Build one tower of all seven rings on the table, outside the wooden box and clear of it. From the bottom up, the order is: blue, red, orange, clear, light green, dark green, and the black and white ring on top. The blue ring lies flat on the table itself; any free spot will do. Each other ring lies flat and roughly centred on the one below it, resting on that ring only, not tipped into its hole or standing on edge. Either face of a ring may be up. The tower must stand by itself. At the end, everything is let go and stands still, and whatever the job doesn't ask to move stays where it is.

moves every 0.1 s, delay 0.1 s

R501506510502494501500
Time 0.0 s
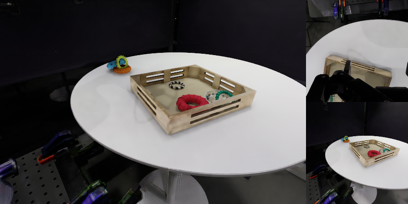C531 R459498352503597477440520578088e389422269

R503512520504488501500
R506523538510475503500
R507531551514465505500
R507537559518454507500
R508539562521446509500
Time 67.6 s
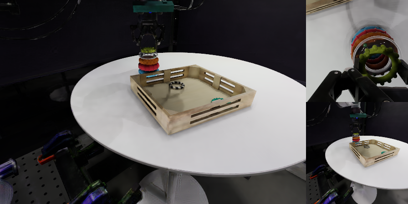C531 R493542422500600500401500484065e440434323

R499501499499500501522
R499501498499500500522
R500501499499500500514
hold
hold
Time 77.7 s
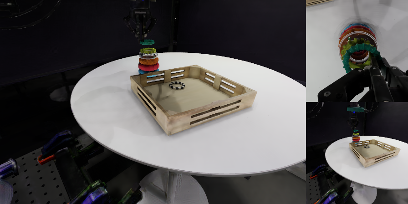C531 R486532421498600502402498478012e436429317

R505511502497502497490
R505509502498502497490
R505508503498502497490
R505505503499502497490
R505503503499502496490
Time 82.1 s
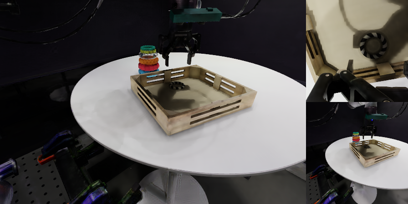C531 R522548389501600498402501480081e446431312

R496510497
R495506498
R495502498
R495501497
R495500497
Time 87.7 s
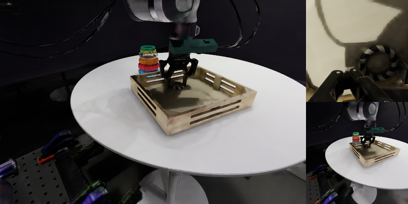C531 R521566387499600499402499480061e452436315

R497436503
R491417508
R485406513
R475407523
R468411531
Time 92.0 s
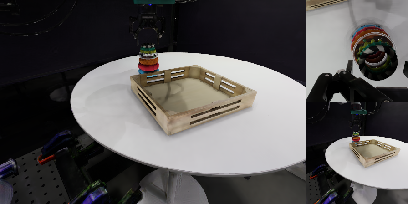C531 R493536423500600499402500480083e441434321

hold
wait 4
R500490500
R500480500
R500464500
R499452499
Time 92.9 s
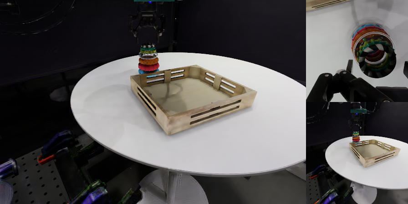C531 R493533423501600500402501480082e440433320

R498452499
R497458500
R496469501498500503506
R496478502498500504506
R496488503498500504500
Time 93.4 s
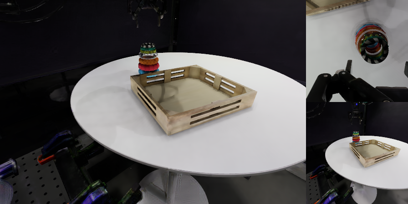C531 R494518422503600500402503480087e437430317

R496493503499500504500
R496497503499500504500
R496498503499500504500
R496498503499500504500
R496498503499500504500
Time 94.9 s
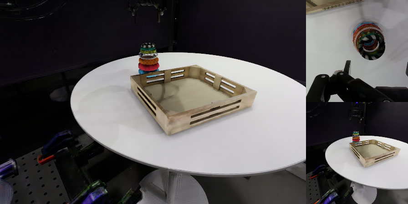C531 R493516423500600499402500480088e438431318

hold
hold
hold
hold
hold
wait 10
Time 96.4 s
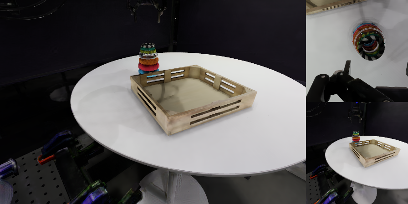C531 R493516423500600499402500480088e438431318

done
